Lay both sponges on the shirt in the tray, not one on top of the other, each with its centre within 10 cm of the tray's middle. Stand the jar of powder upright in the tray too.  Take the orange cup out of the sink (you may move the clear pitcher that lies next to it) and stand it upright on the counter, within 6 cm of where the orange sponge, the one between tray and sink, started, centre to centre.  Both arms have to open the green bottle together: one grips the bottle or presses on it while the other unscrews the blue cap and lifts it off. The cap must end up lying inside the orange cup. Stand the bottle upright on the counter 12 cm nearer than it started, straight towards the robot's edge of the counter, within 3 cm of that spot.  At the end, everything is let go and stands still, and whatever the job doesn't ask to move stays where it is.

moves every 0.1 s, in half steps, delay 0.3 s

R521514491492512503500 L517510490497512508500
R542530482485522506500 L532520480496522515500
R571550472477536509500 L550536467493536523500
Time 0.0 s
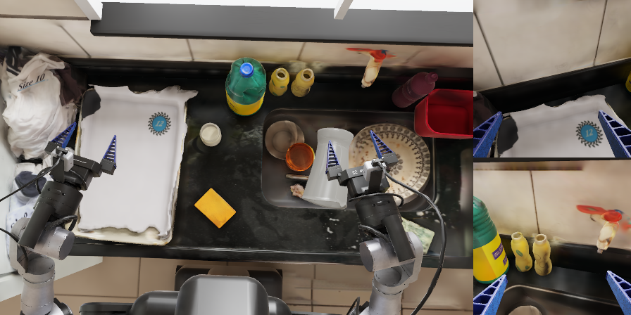C583 R568761295478523595597502523104e583775172 L410762299529526592595503469103e380769177

R594566467469548512500 L567548457490548532500
R598570463467552512495 L570554452489552536500
R596564461467552512495 L572556450489552536500
R582560451467552512495 L574554450489554536494
R575556443465552513500 L576552449489554536494
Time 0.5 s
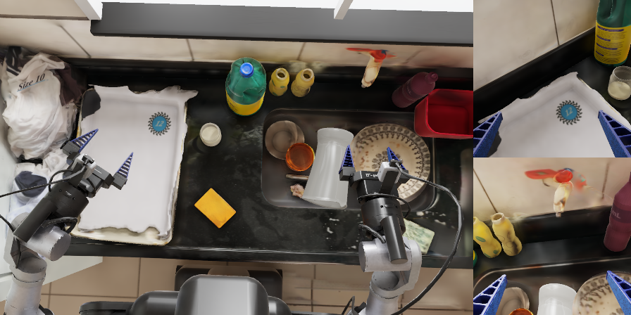C583 R585773288504541591599511490103e582776172 L423770291549538578578519441103e373760177

R559552431465550513500 L576550451489554536495
R554548422467552512500 L576550449489554536500
R545550413467552512500 L576548449489554536500
R540550410465550513500e566436493 L576548451491556536500
R531542427473542510495e588408478 L574548454491556538500
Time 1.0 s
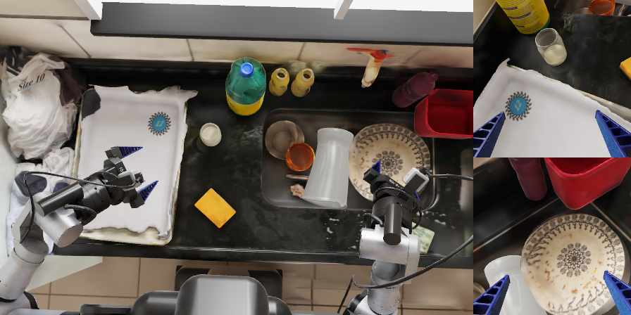C583 R606788272536569563580511441098e585775179 L443784278563564544532530410097e367749193

R532536435476534503495 L576548451491556536500
R521534447486542502500 L576548451491556536495
R522530453495554497500e547422506 L576548451491556536495
R519536447497564492500 L572546454491554536495
R520540439497572492500 L569544456491552536500
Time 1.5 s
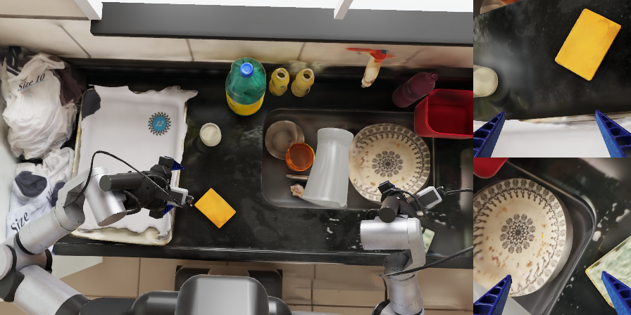C583 R615799254548583528547502412094e597761180 L462797264550586506475522406096e377748221

R518538439495572493500e527424549 L552534469494540527500
R518534439497570492500e517440550 L536524481496526519500e567472545
R514526454497554492500 L513512492499512510500e526462527
R508520467497538494500
R502510484500518498500
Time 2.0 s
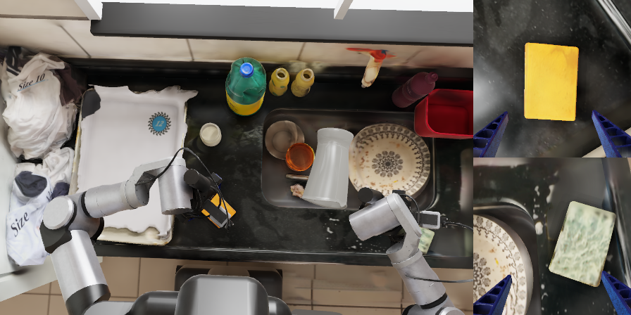C583 R619808239558581491485500401093e606743187 L479808253522596483434502425090e404751243

R503502494
hold
hold
hold
R511514492500508500500 L505518495
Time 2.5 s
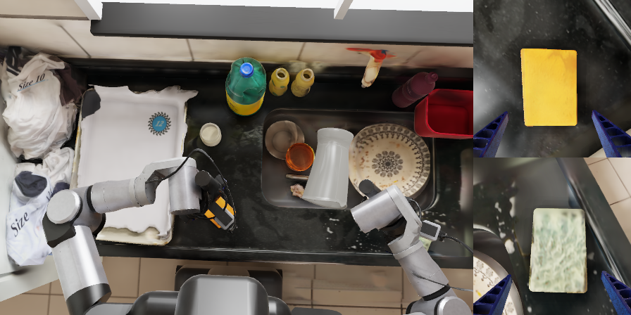C583 R620811233557579478463500407093e607739191 L480809252518597482431500428090e407748246

R524530485500514500500 L511536490500498500500
R532538482500512500500 L510544486
R530540482e506478499 L509544489
R526536482e506474503 L509540491e504508497
R528530484 L507538491e504504499
R515520490498500500460 L502522498500500500460
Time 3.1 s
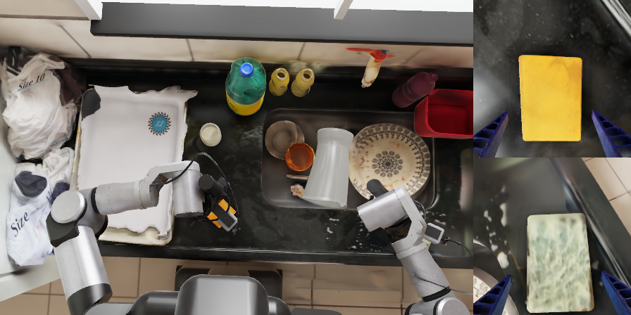C583 R625817231555579475457501410093e607740190 L482815251519597483432501427090e408750245

R505508493498500500460 L500508500500500500460
R500502500500500500460 L500502500500500500460
R500502498500500500460 L500502500500500500460
R500502498500500500460 L500502500500500500460
R500500498500500500460 L500502500500500500460
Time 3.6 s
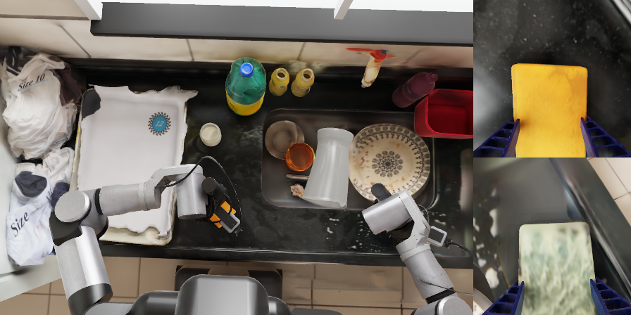C583 R629822229555579474457500410062e607738189 L483821250519597483432500427061e408751245

R500500500500500500460
R500480500 L500482500
R500462500 L500462500
R502454502 L500452502
R500458502e507448509 L500456502
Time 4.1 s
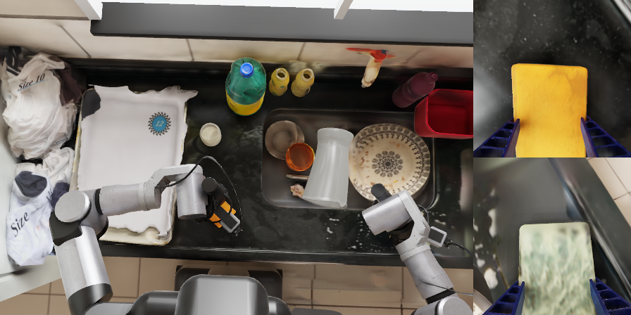C583 R628822229555579474457500410062e607737189 L483821249519597482432500427061e408751245

R500474502e504460512 L500474502
R502490502 L500490500
hold
hold
hold
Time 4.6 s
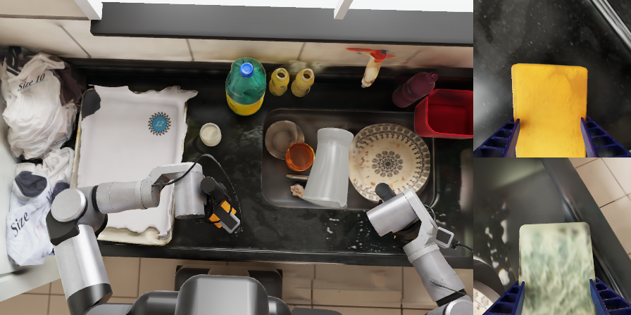C583 R629813229555579474457500410062e609729190 L483813250519597483432500427061e408747247

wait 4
R487494526500488498490 L487476508500492500490
R475488552500474498490 L476454513500482500490
R456480589500456500490 L444446532500470500490
R446474610500446500490 L413448542500462500490
R438470621502440500490e487508554 L390470553502458500490
R438470621502440498490e485500554 L384492554500460500490
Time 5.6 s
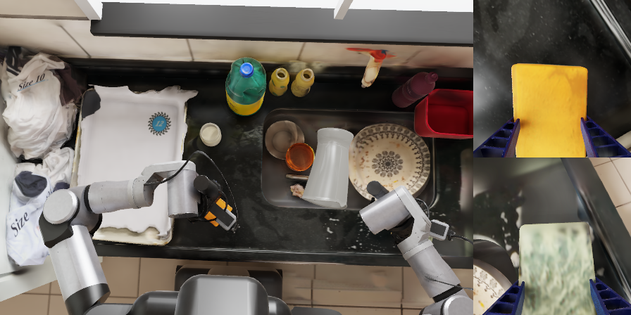C583 R625811236559579481470500405062e608730193 L478806252521597484439500421061e403744246

R434470624502438498490 L382502552498460500490
R430470623500438500490 L382502556500460500490
R420472610500436500490 L382502556500460500490
R413472601502436500490 L381502557500460498490
R413480574502440500490 L379502557500460498490
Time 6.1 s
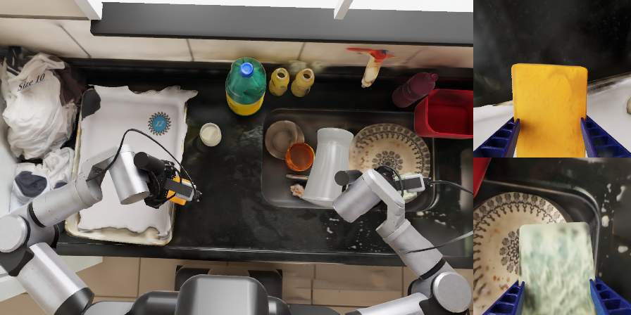C583 R609804267560578515524500403062e604733205 L450801265524597493471500404061e382736234

R423482555502448500490 L379502557500458500490
R409486541500440500490 L382502556500458500490
R390486539502430500490 L384502556500460500490
R376490525502424500490 L413528542500470500490
R369490516502424500490 L441552526500480500490e504534497
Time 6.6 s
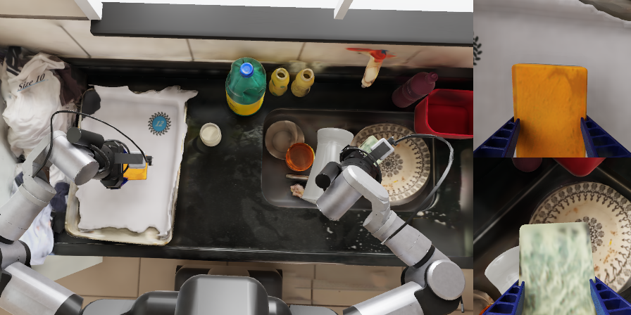C583 R588799287544578544572500430062e602734211 L419801280526597502506500400061e372730223

R365492504500426500490 L473568508498492500490e506544501
R363494498500426500490 L490568501
R360496493500424500490 L498554500
R361496489500426502490 L497542496
R363496486500444502490e469542539 L498522500
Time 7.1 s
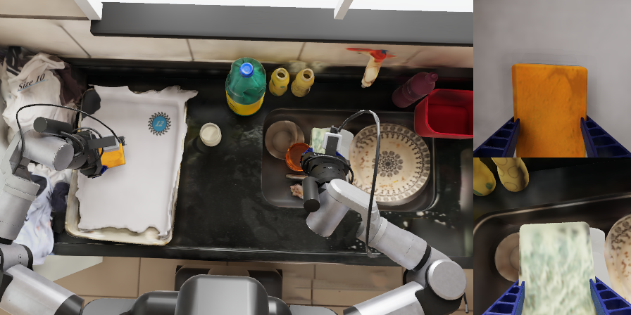C583 R555797292505578562600500492062e601733212 L404810288525596507525500403061e371734221

R365498488502462500490e449558555 L498510498
R361496487502466502490 L498502500500500500527
R364498482502468500490 L498500500500500500527
R368502480500470498490 L498470500503486495522
R366502476500468498490 L498442502509472489500
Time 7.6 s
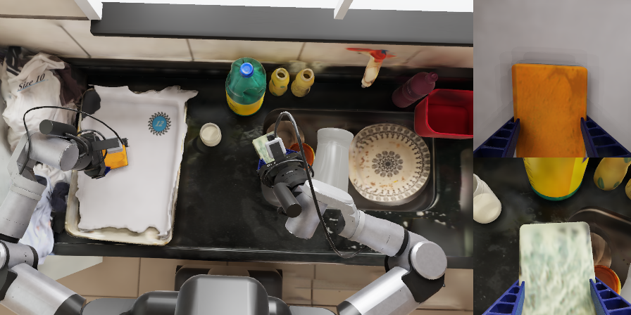C583 R518797288472578556590500543062e593740221 L403817287525596506525500403063e372736221

R368502478502468500490e412538548 L489406522516454482500
R370504479502468500490e407536541 L480388533517440476500
R368504478500470500490 L460392562521440475500
R368504480500470498490 L448410578519442475500
R368504478500470498490 L453436567513452480500
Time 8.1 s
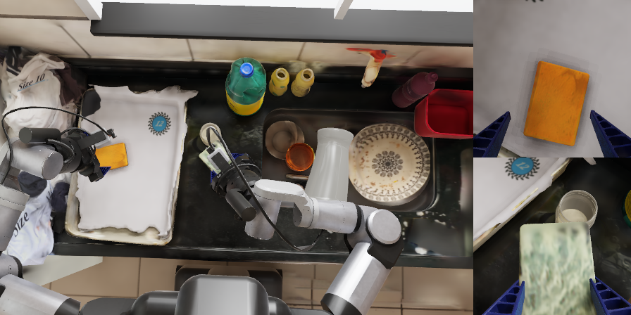C583 R483797282457578546573500568062e573749236 L402802290532592521551502414086e368729215

R368504480500470500490 L464456549510466486500e500504498
R370506479500470500490e397502512 L481482523505484493500e500510500
R375508483502470500490e396496506 L493496507
R410536488500480500490 L498504498
R449564495500490498490 L498504498
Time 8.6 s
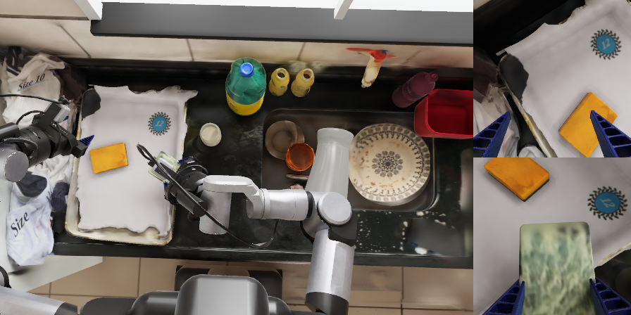C583 R448798275446578532551500586062e548751244 L393783305534582547581500441086e365723209

R482578498 L498504500
R496574501
R504558501
R502542500e502502500
R498520500e501492504
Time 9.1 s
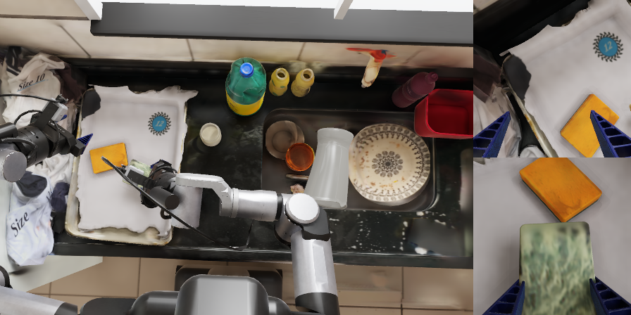C583 R431810272442578525539500592062e533754243 L393783306534582547582500442086e365723209

R503506504
hold
hold
hold
hold
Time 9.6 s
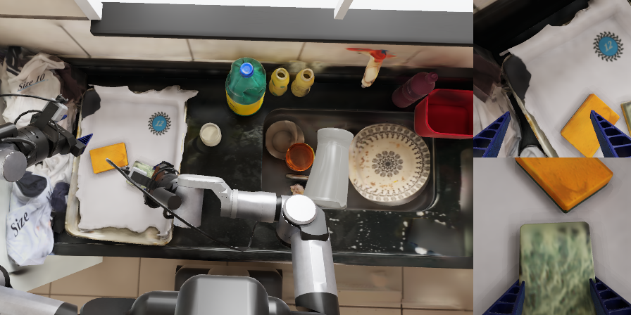C583 R431817272442578524539500592062e533756242 L392783306533582547582500442086e365723209

R502500502500500500526 L500498500
R500498502500500500526 L500496500
R510474497500508498521 L500498498
R519450491498514498500 L500502498
R543418492497522496500e527460523
R572402496495530493500e536448525
R598420505497532494494 L530500498500508500500
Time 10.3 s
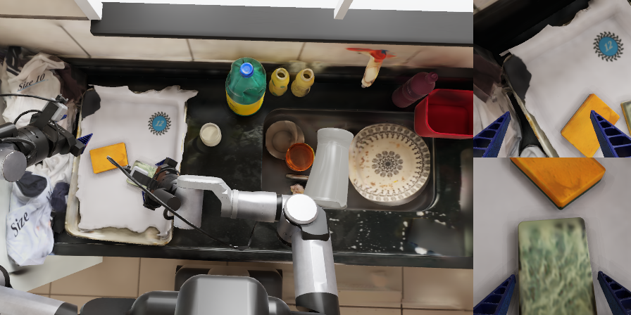C583 R433815272444579526544501590086e535754243 L392783306533582547582500442086e365723210

R615450513495532495494 L558500498500516498500
R628476519495532493491 L598500497501528496500
R628484521495530495494 L623500496503534495500
R632490520493530493491 L636500492503538494500
R632488522493532493494 L638500491503540494500
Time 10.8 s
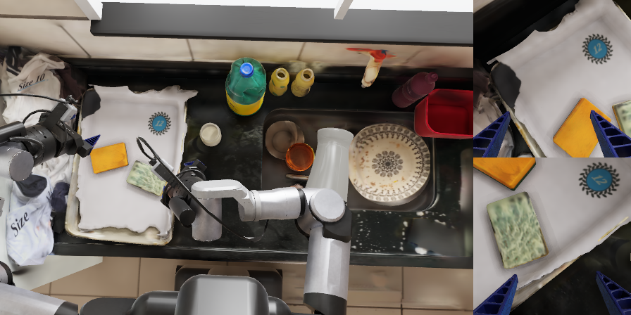C583 R457798274459584536568501574080e547746246 L400783306538581544577499436086e366725212

R630490523495532495492e577496471 L638500493503538495500
R632494520495532495494e576494467 L638500493505538495500
R631512515493534493491 L636510494505540493500e557552561
R629526513493534493493 L630524494503540494500e569554563
R621550500493534493491 L615548501503540494500
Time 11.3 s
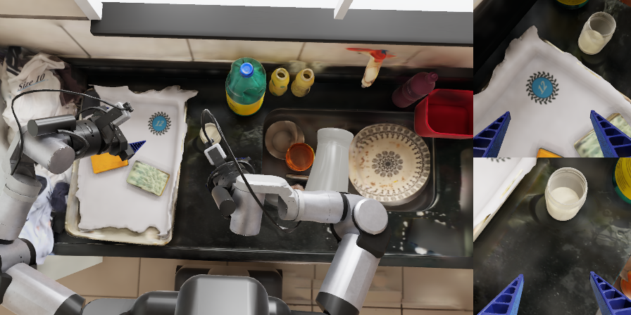C583 R492796280476588541586500551068e568744241 L435784304555578531551499414086e374735223

R614566495493534493494 L601568502503538494500
R602586492493532493491 L567568503499526496500
R596598495493534493494 L541552505500518498500
R573612504493522495491 L515526504500508500500
R553618519495512497494 L504508499
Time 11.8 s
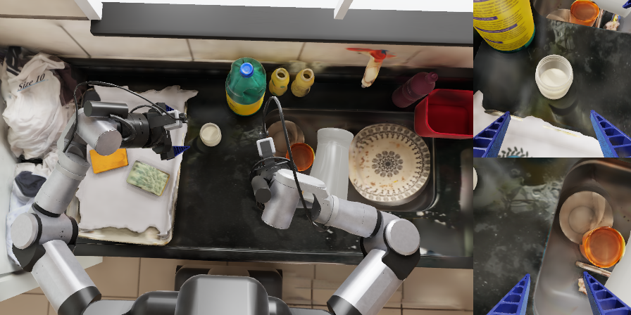C583 R524807281495591541597496522055e584745230 L465795303567573512517500401086e390747237

R529594520498506498494
R515568518
R504532512
R502512502
hold
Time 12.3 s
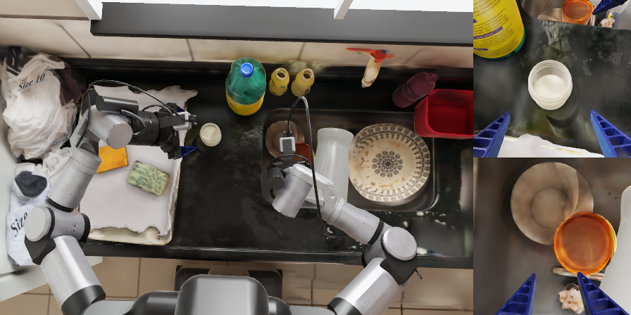C583 R538832285503592538599493508044e586753224 L469800303568573508512500401086e395750239

hold
R499526508 L512514502
R500552516 L527530502
R504562516 L534538501
R504558518 L531536504
R505552520 L531534504
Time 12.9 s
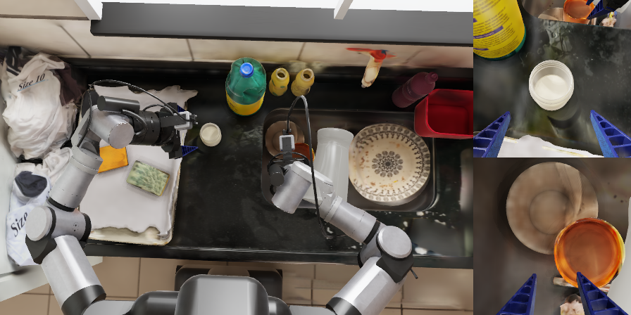C583 R538838287503592538599493508043e583756224 L470802304568573508512500401086e396750240

R504548518 L531532504
R505528509 L529530504
R504510501 L525528505
R502502500500498500460 L514516502500500500460
R502502498500498500460 L504506501500500500460
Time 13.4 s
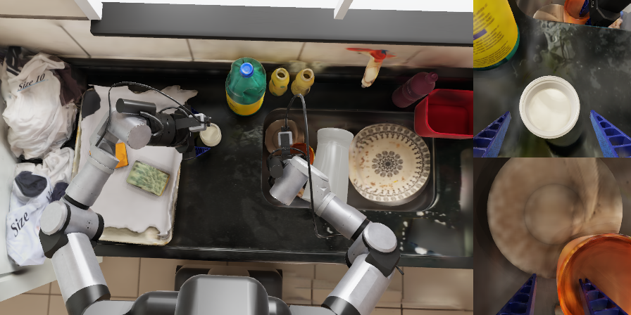C583 R539851292503592538599493508043e578761225 L478810304568573508512500401086e402754241

R502502498500500498471 L500500502500500500460
R502502498500500500491 L502500500500500500460
L502500500500500500460
L502502500500500498460
hold
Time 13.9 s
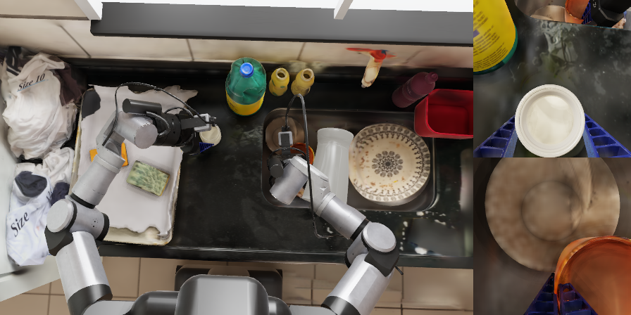C583 R539851292503592538599493508005e578761225 L481813305567573508512500401062e405755242

R496474499 L500482500
R492446499 L500462500
R487432508 L502452502
R485434510e505488507 L504452501
R491462507e498498502 L502472500
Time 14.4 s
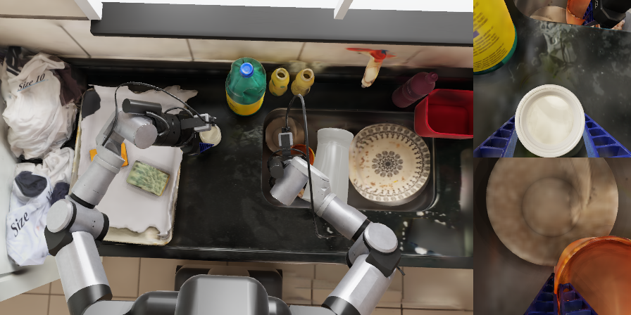C583 R539849291503593537599493508005e579760225 L480811305568573508512499401062e404755242

R495486505 L500488502
hold
R498496502
R499496504
R499496504
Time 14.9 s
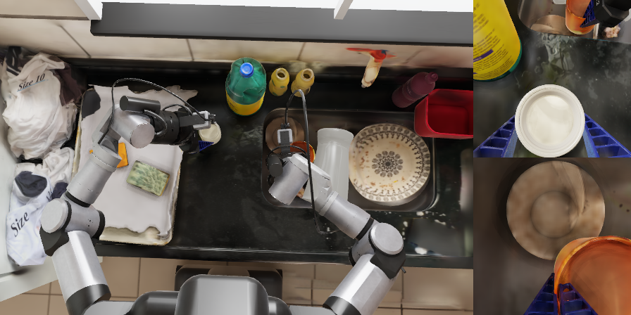C583 R537839292503592538599493508005e580758225 L481805305568573508512500401062e403752242

R498496502
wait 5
R496474499500492500496 L490476499500494500490
R491446495500482500496 L480456499500488500490
R487406492500468500496 L449440497502480502490
R482382486500460500496 L423436494502474502490
R469372482502454500496 L397460498502472500490
R458378473502452500496 L387488497502474500490
